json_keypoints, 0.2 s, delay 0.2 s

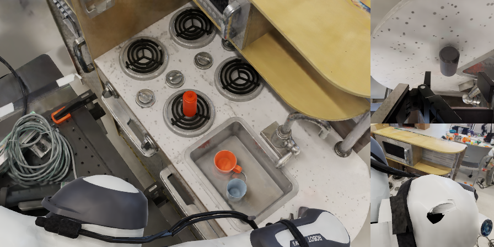R 612 -337 47, 47 46 -75, -63 78 9, 64. Camera 267 -369 1144, 22 32 -92, 83 -55 0
{"arm": {"points": [555.3, -392.1, 137.6, 637.8, -369.3, 43.6, 585.2, -304.1, 50.8]}}

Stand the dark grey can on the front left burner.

{"arm": {"points": [553.2, -385.9, 145.8, 640.4, -363.7, 56.0, 584.8, -300.9, 56.7]}}
